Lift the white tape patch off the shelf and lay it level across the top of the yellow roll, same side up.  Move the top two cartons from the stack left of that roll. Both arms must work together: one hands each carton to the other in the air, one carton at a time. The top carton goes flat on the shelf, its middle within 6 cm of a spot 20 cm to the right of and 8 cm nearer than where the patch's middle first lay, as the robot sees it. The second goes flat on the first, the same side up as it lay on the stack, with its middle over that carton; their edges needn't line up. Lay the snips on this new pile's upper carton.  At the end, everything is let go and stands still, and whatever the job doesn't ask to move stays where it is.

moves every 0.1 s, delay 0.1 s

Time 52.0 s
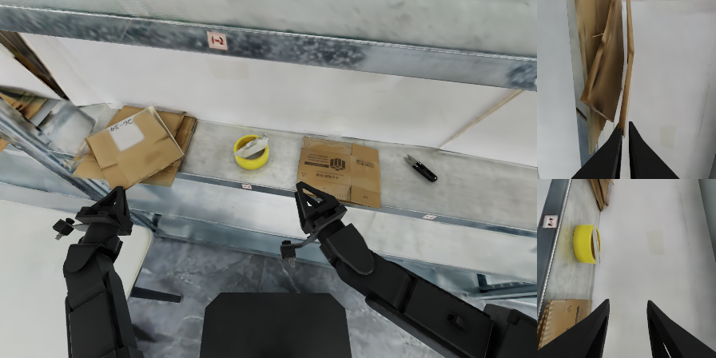C560 R518613309449501586499400500036e610598232 L415628318500506600498400506006e451610203

L501474499506500502495
L501483498504500502495e499499495
L501488498503500502495
L502489498503501502495
L502488500503501502495
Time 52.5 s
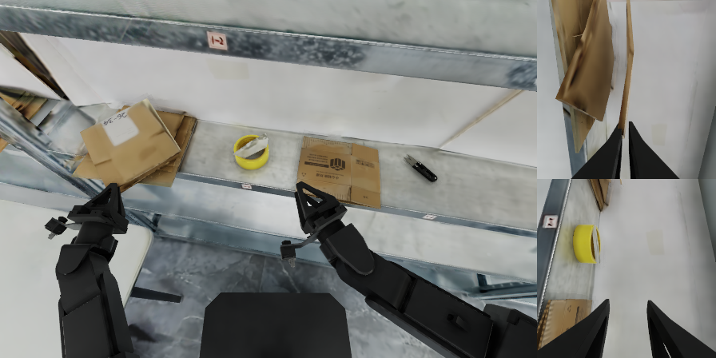C560 R518613309449501586499400500036e610598232 L415624317500503600498400503006e451610201

L502487501503501502495
L501490501
L501494500
L500498500
hold
